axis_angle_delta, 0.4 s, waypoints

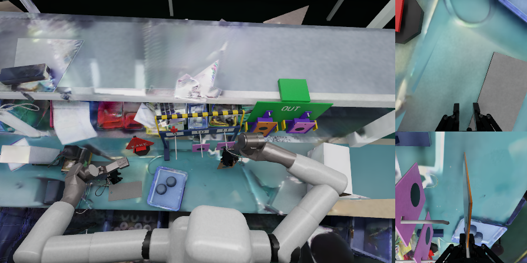R 352 -80 222, -4 32 -95, -99 -12 0, 4. L 292 470 64, 13 -24 -96, -89 -46 0, 21. Camera 77 54 1222, 39 -1 -92, 2 -100 2

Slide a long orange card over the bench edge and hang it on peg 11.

right position: 1.7 0.4 0.3; rotation: 0.47 -0.68 -0.56 1.0; gripper: 0.0
left position: 0.0 0.0 0.0; rotation: -0.58 0.77 0.26 0.1; gripper: 2.2
